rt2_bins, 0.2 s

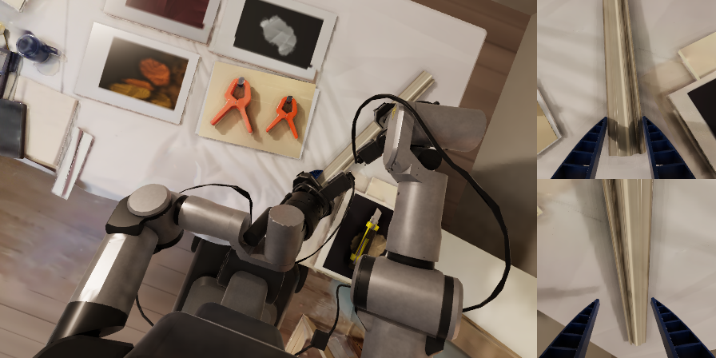R 585 -186 56, 19 -11 -98, 48 88 -1, 64. L 401 -87 24, 54 -30 -79, -48 -88 0, 44. Camera 360 63 762, -1 -1 -100, 35 -94 0

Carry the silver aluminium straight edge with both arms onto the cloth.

0 134 126 134 128 122 127 96 128 128 128 128 128 128 249
